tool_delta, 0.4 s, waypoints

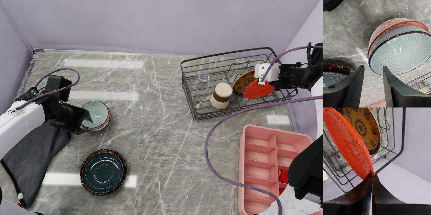R 403 622 485, -30 71 64, 0 -67 75, 4. L -254 742 347, 5 96 26, 34 -26 90, 34. Camera 827, 2 87 49, 100 -2 0

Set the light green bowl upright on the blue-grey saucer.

R494476522501501501496 L501496503500499501501
